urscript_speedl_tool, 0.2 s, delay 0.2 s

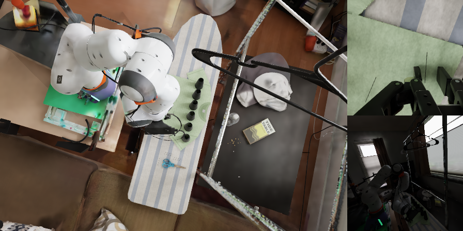R -83 1275 183, -1 100 0, -100 -1 0, 25. Camera 1425, 0 99 16, 100 0 0

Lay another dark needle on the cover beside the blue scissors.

speedl(in_tool([0.000, 0.000, 0.000, 0.00, 0.00, 0.00]), a=5)
rq_move(180)
